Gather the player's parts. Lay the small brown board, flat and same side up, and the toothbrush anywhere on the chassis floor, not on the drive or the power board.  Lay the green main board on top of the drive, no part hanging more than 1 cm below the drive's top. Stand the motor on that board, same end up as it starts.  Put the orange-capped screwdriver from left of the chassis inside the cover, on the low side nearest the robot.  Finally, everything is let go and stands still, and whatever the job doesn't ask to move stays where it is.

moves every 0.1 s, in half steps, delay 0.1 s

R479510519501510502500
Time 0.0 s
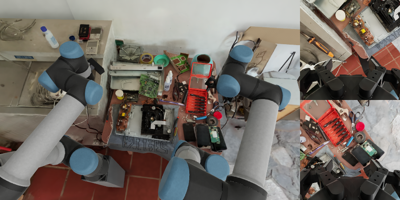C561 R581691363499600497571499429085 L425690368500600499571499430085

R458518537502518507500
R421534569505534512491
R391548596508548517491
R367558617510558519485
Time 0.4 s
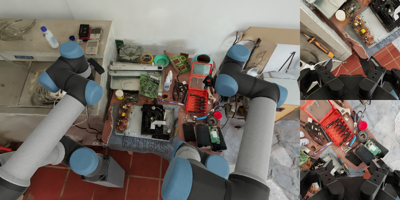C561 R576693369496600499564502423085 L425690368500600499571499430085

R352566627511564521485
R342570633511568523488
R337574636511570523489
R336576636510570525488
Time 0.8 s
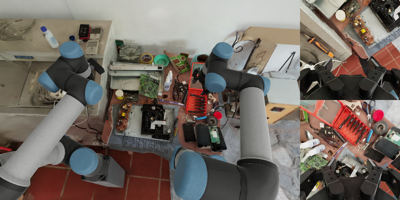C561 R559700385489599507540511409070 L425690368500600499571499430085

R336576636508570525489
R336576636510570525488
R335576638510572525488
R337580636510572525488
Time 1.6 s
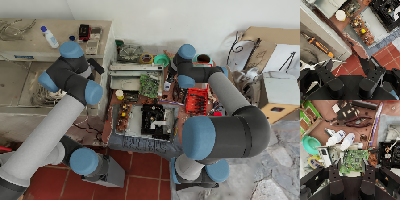C561 R522719418479594526481522404047 L425690368500600499571499430085

R398606594502518507494
R418600578501510504495
R434590564
R456566543
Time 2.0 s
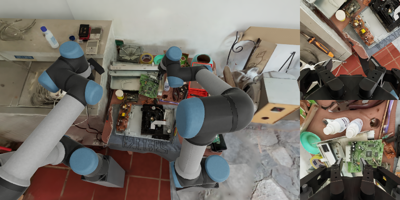C561 R510730429478593528473522406040 L425690368500600499571499430085

R471544524
R484526513
R491516504
R496510501
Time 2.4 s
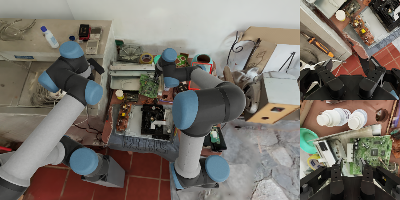C561 R507735432478593529472522407039 L425690368500600499571499430085

R498508500
R498506500
hold
hold
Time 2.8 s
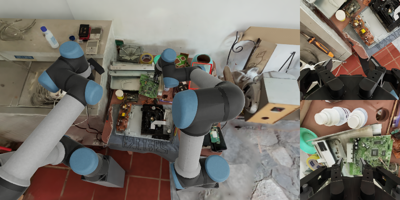C561 R507736432478593528472522406039 L425690368500600499571499430085

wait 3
R499514506
R495532511
R491550518
R486564521
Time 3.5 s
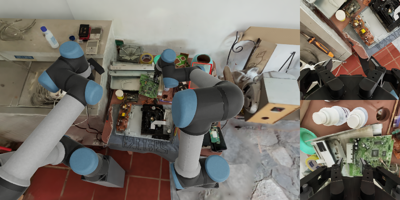C561 R506738433478593528472522406039 L425690368500600499571499430085

R486564521
R487560519
R488550515
R491540512
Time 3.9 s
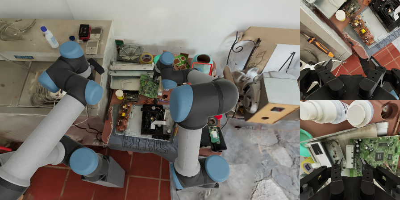C561 R505746435478593528472522406039 L425690368500600499571499430085

R493530511
R494522507
R497514505
R497508503
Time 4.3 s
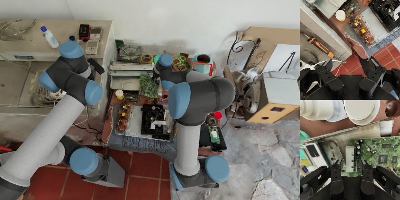C561 R504749436478593528472522406039 L425690368500600499571499430085

R500504502
hold
hold
hold
R500500500500498500461
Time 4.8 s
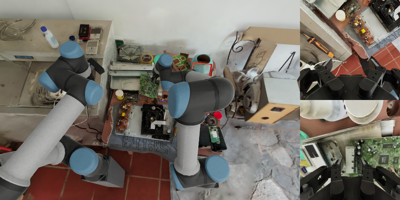C561 R504750436478593528472522406039 L425690368500600499571499430085

R500500500500498500461
R500500500500498500461
hold
R500500500500500500475
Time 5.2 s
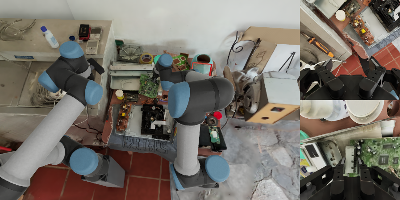C561 R504750436478593528473522406025 L425690368500600499571499430085

R500500500500500500475
R500500500500500500475
hold
R504480493
R508460484
R509446473482492489490
R507436463467482477490
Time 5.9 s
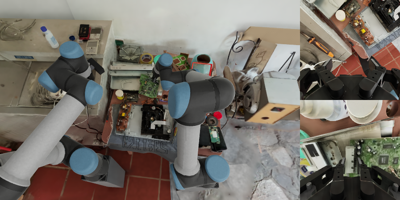C561 R504747435479594526474520405025 L425690368500600499571499430085

R506438436447472464490
R502438410435464455490
R503454375445468463490
R504468346461478474490
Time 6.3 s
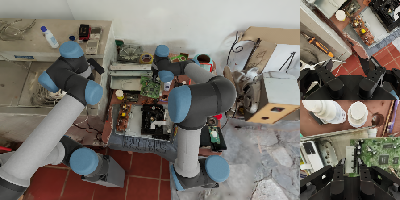C561 R505742428491600504486503401025 L425690368500600499571499430085

R505484326479486484490
R506498314490492491490
R508508308497496497490
R509514304
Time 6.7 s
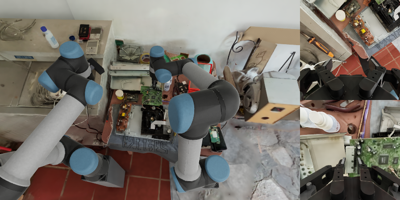C561 R505741407497600494492494401025 L425690368500600499571499430085

R509518308
R510518313
R507516341
R507514368
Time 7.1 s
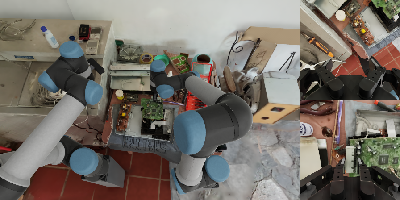C561 R506743385497600494492494400025 L425690368500600499571499430085

R504508410
R502504443
R500500467
R500500484
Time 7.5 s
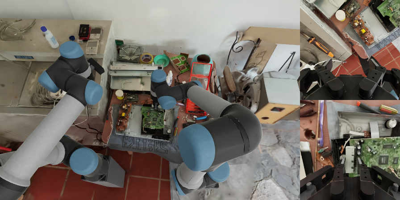C561 R507744375497600494492494400025 L425690368500600499571499430085

R499498489
R499498496
hold
hold
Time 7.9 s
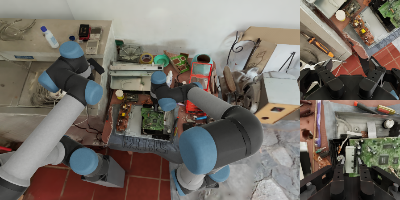C561 R507744373497600494492494400025 L425690368500600499571499430085

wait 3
R500514502
R498526501
R498534501
R498540500
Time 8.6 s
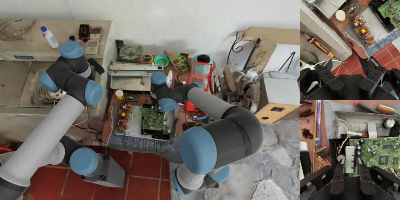C561 R506745374497600495492495400025 L425690368500600499571499430085

R500540498
R500538498
R501532496
R501526496
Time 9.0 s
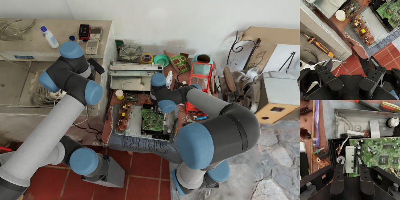C561 R506749374497600495492495400025 L425690368500600499571499430085

R501520496
R500514498
R500510498
R500508498
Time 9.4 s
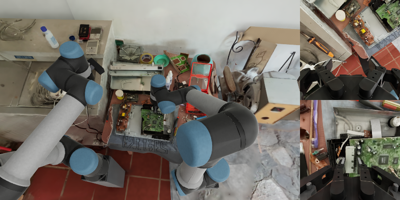C561 R506751374497600495492495400025 L425690368500600499571499430085

R501508496
R501506496
R500504498
hold
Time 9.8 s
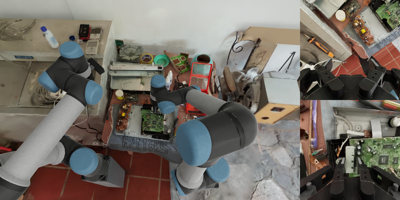C561 R506752374497600494492494400025 L425690368500600499571499430085

hold
hold
R500498500500500500519
R500498500500500500519
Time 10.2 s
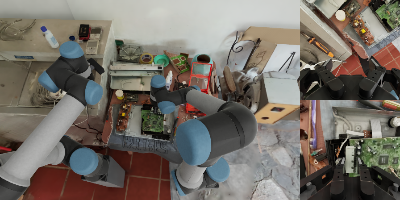C561 R506752374497600494492494400025 L425690368500600499571499430085

R500498500500500500519
R500498500500500500519
R500474498500500500513
R503452497
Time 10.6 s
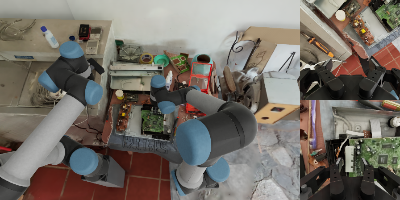C561 R507751373498600494492494401044 L425690368500600499571499430085

R519440474502502499500
R538436450504504499500
R561450421507508498500
R580468395507510496500
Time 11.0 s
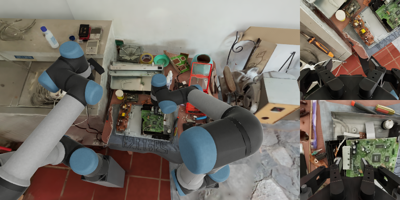C561 R509745369498600494492494401044 L425690368500600499571499430085

R593484379509512496493
R599494370509514496493
R593506377509512496492
R584516387507510498490
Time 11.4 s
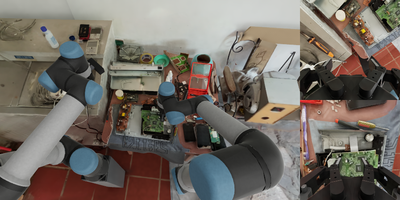C561 R520743355499600498487498401037 L425690368500600499571499430085

R564526409505508497500
R549534428502504499500
R533528453
R520520472
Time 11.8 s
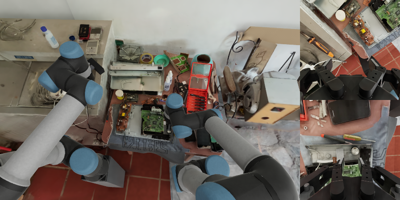C561 R527746344500600499484499401033 L425690368500600499571499430085

R512512485
R508506494
R505502497
R504500501
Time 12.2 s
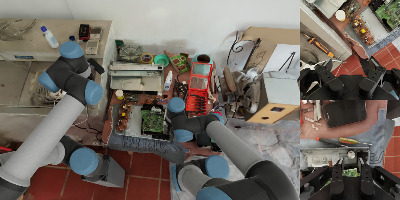C561 R528748342500600499484499401033 L425690368500600499571499430085

hold
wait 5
R500522498
R500544498
R500560498
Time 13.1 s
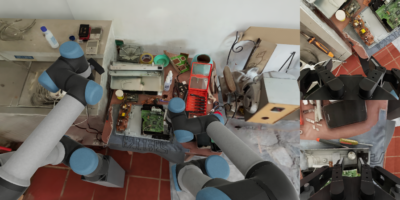C561 R528750342500600500484500401033 L425690368500600499571499430085

R500568498
R499560498
R499550496
R499538496
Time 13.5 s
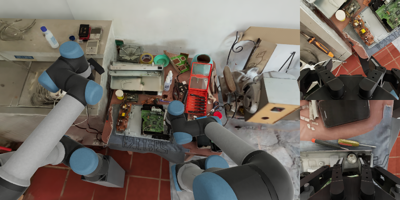C561 R528756342500600500484500401033 L425690368500600499571499430085

R501528496
R500518498
R499512498
R499508498
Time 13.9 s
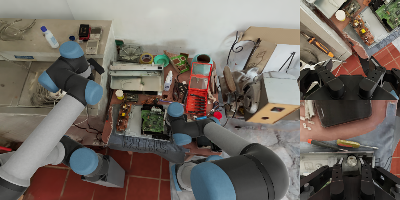C561 R528759342500600500484500401033 L425690368500600499571499430085

R499504498
R499504498
hold
hold
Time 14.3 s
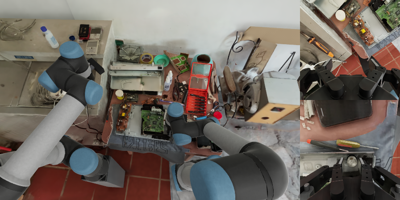C561 R528759342500600500484500401033 L425690368500600499571499430085

R499500498500500500467
R498500500500500500467
R498500500500500500467
hold
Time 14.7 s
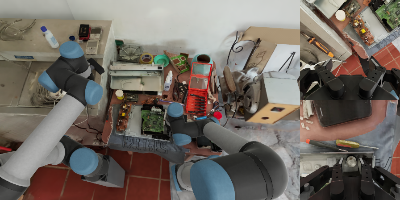C561 R528759342500600500484500401022 L425690368500600499571499430085

R500496500500500500478
R500494500502500500478
R501472502502500500478
R501450502
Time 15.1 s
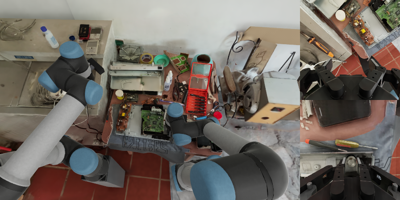C561 R528759341500600500484500401022 L425690368500600499571499430085

R501414502
R499386504
R477386517
R454396526
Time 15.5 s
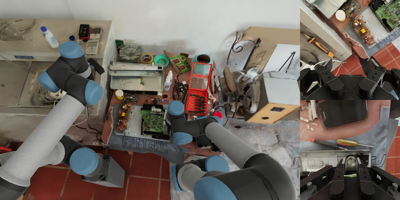C561 R528748342500600499484499401022 L425690368500600499571499430085

R428428539
R407456549
R395478554
R388494558
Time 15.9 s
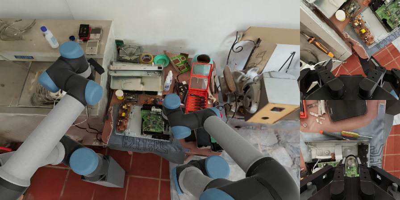C561 R518742346500600500484500401022 L425690368500600499571499430085

R398500552
R410502547
R436502533
R459500523
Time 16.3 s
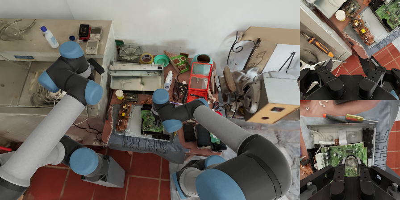C561 R508742351500600500484500401022 L425690368500600499571499430085

R478498515
R489496512
R494496509
R496496507
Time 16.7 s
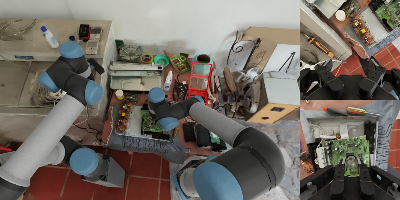C561 R505743353500600500484500401022 L425690368500600499571499430085

R499496504
hold
hold
hold
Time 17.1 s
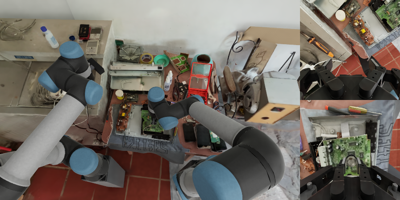C561 R505742353500600500484500401022 L425690368500600499571499430085

hold
R500510500
R500522500
R500528500
R500534498
R500530498
R503526497
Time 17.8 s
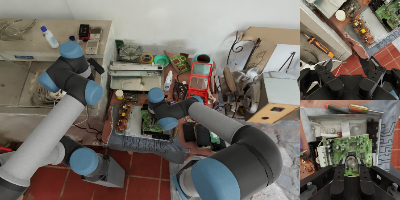C561 R505745354500600501484501401022 L425690368500600499571499430085

R503520497
R503514497
R503510497
R503508497
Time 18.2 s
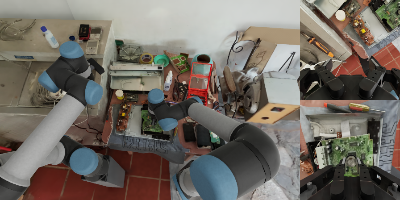C561 R505746354500600501484501401022 L425690368500600499571499430085

R503508497
R503506497
R500504498
hold
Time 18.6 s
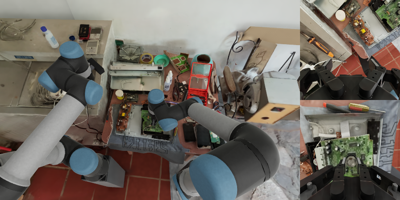C561 R505747353500600500484500401022 L425690368500600499571499430085

hold
hold
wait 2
R500498500500500500516 L477492502
R500498500500500500516 L453486505
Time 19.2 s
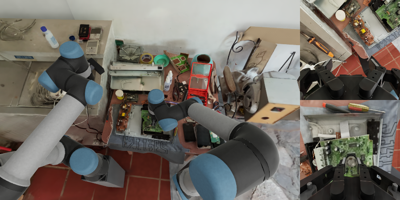C561 R505747353500600500484500401022 L425690368500600499571499430085

R500498500500500500516 L413474509
R500498500500500500516 L384464512
R496472501500500500510 L358454515
R493446502 L341450515
